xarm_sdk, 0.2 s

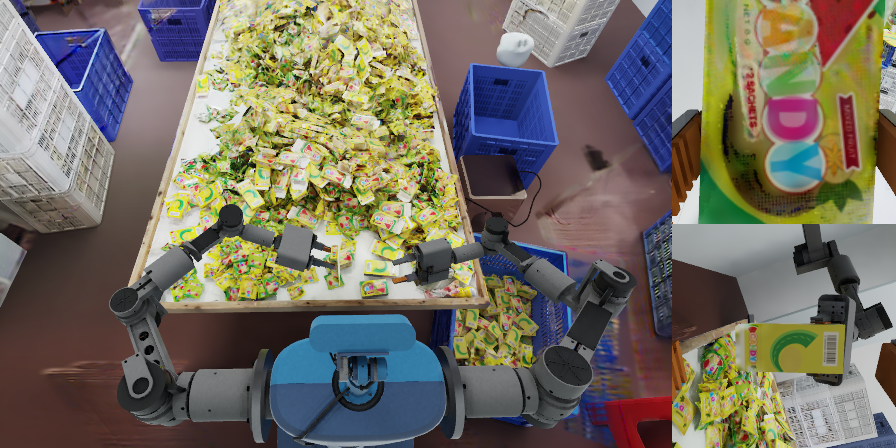R 339 -139 262, -25 97 -2, 31 10 95, 68. L 378 47 274, -18 -94 -30, 93 -7 -35, 56. Camera -123 40 1238, 54 -1 -84, -1 -100 0
right.set_servo_cartesian([338.8, -139.4, 262.2, 91.4, -18.8, -165.7])
right.set_gripper_position(850)
left.set_servo_cartesian([378.1, 46.6, 274.4, -130.3, 62.7, 131.9])
left.set_gripper_position(697)

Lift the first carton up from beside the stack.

right.set_servo_cartesian([342.0, -111.6, 253.8, 83.5, -36.0, -165.5])
left.set_servo_cartesian([377.8, 45.3, 274.5, -129.2, 62.3, 132.9])
left.set_gripper_position(657)
